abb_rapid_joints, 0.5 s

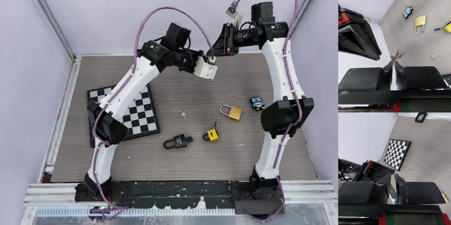R joints 5 115 130 -63 -54 9, 428 -127 339, 32 84 -43, 47 -54 -70, 15. L joints -41 122 137 -56 24 77, 401 -87 308, 25 -76 -60, -68 31 -67, 5. Camera -172 12 953, 49 2 -87, 0 -100 -3
T_ROB_R: MoveAbsJ [4.5,115.0,129.8,-62.8,-54.3,8.9], vmax, fine, tool0;
T_ROB_R: g_MoveTo 15.2;
T_ROB_L: MoveAbsJ [-41.2,122.1,137.2,-56.3,24.0,77.1], vmax, fine, tool0;
T_ROB_L: g_MoveTo 4.9;

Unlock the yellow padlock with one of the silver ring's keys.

T_ROB_R: MoveAbsJ [4.2,110.4,120.3,-58.4,-54.8,8.4], vmax, fine, tool0;
T_ROB_R: g_MoveTo 14.9;
T_ROB_L: MoveAbsJ [-41.3,122.1,137.2,-56.1,24.0,76.8], vmax, fine, tool0;
T_ROB_L: g_MoveTo 0.0;
